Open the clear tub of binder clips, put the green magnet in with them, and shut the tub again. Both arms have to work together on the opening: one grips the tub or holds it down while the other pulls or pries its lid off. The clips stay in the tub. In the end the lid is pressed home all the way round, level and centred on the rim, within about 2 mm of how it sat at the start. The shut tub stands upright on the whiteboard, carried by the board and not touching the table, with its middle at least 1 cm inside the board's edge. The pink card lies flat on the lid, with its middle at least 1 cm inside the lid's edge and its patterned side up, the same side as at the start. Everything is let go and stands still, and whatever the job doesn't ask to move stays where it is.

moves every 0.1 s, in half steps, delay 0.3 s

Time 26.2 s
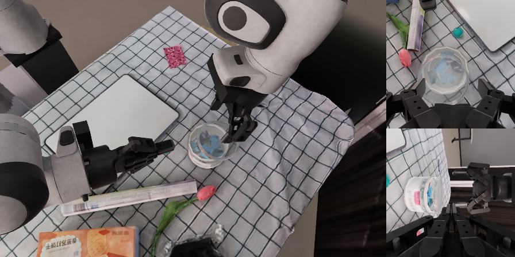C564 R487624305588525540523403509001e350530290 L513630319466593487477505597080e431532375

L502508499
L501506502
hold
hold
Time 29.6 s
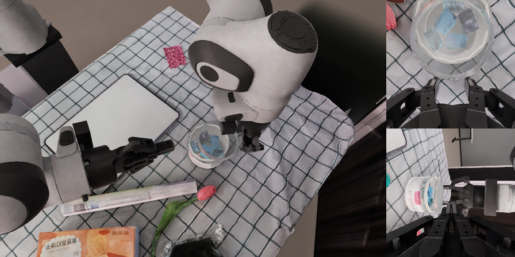C564 R487624305588525540523403509001e350530290 L527644317498600500486500599040e429537367

L477490506502494496500
L482490507502494496500
L488490507501496494500
L491490508501496494500
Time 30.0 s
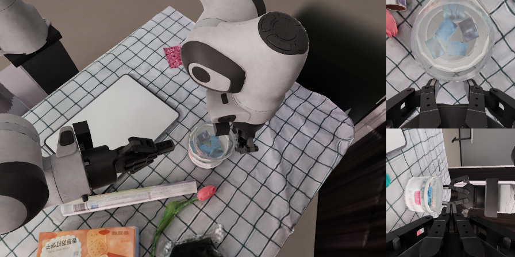C564 R487624305588525540523403509001e350530290 L524644316498600500486500599040e428535367

L505486509501496494500
L516480510501496494500
R497512500500500500514 L514462511500494497500
R494524499498500501509 L510446510
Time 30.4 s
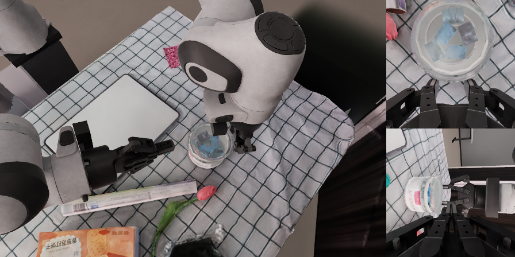C564 R487624305588525540523403509001e350530290 L524644316498600500485500599040e427534367

R494524499498502501507 L505452506
R492536496497502503510 L494466508497488513511
R491540495496502501512 L489482512495482522511
R493534495494502499509 L490496510494482521508
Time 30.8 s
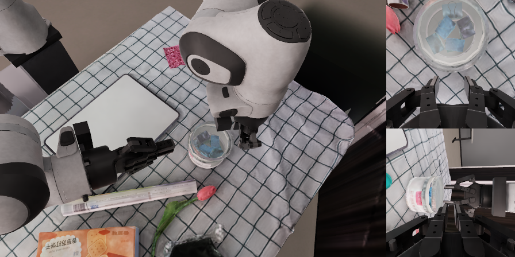C564 R486626305588525540524403508010e350531290 L527638317501600499484501599040e427532368

R494534492494502499509 L493504504489480524510
R496530493493504498508 L493510498487478526510
R498526491493504498508 L494514492487478526510
R501518492495504497500 L494516492486474530512
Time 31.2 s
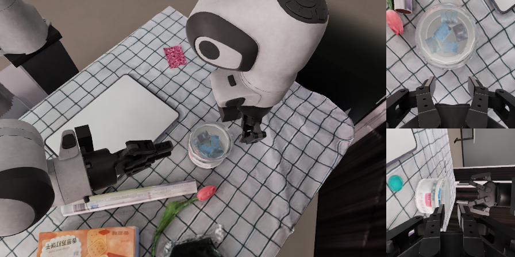C564 R485631305587527540526404508022e351532289 L525634320493600499478499598051e428532370

R504510492495504497500 L494516492484472534510
R505504491495504497500 L494514492482470535517
R505500491496504495500 L496514493481468536509
R505500491496504495500 L498512491484472531512
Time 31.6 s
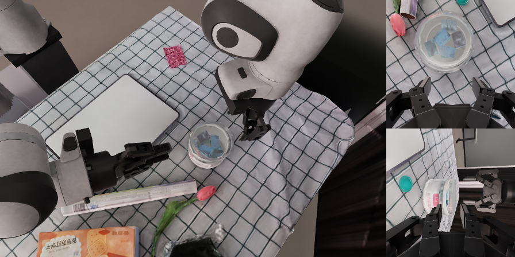C564 R484634305587528540527404509030e352534289 L523635322480598494468499595071e432536373

R505500491496504495500 L500512487485478525505
R505502493496502495500 L502508483488484517500
R503502497 L501506479490490510500
L501504476492494506500
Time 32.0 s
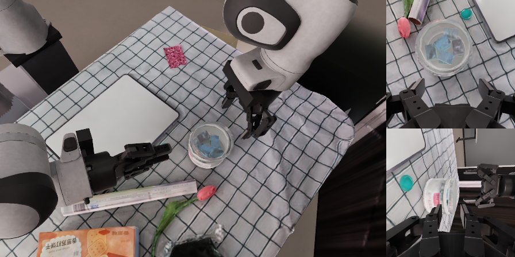C564 R484634305588528539526404509030e352534289 L522636324467593485456499590085e436542376

R503502503 L498502476494496505500
R502500506 L498500478494496505500
R501500504 L499502483494496505500
L500504487495496504500
